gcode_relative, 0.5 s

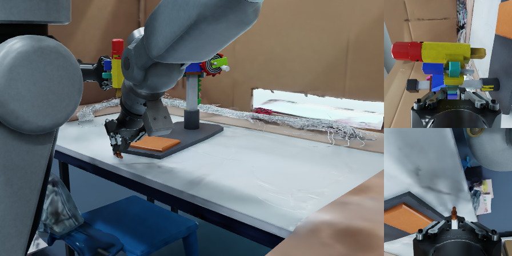R 233 20 11, 20 68 -71, -96 28 0, 11. L 413 141 158, 55 -84 -2, 2 3 -100, 20. Camera -270 -672 272, 71 66 -24, 68 -73 1

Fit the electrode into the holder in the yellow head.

T1 G91 G1 X0.0 Y0.0 Z0.0 A0.0 B0.0 C0.0 S0.0
T2 G91 G1 X0.0 Y0.2 Z12.4 A0.0 B0.0 C0.0 S0.0
